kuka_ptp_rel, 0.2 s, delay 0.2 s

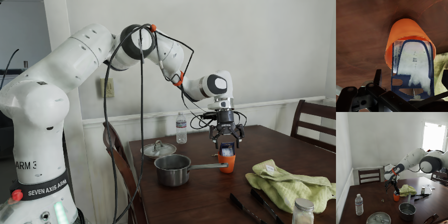R joints 4 52 -18 -75 -2 113 128, 666 -166 110, -26 -25 -93, 71 -70 -1, 88. Camera -135 -625 483, 68 70 -22, 71 -71 -4

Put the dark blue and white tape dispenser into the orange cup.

PTP_REL {A1 0.21, A2 -0.91, A3 -0.11, A4 1.10, A5 -0.10, A6 -2.06, A7 -0.11}
GRIP(88.5)
